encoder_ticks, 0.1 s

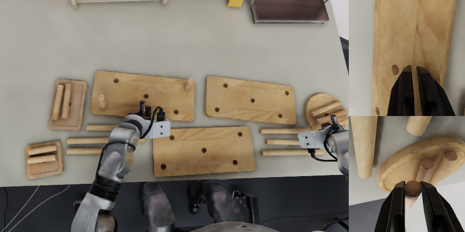R joints -47 -84 64 4 -27 16 46, 308 -388 48, 42 -46 -79, 90 33 29, 15. L joints -20 53 -17 -4 19 8 -42, 348 170 26, 66 -35 -67, -73 -8 -68, 4. Camera 146 204 704, 26 -15 -95, 0 -99 16
1514,1096,2781,2093,1738,2235,2573,15,1820,2648,1849,2006,2264,2140,1568,4

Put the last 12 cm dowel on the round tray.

1521,1091,2787,2116,1727,2235,2557,0,1822,2647,1846,2010,2262,2133,1568,5
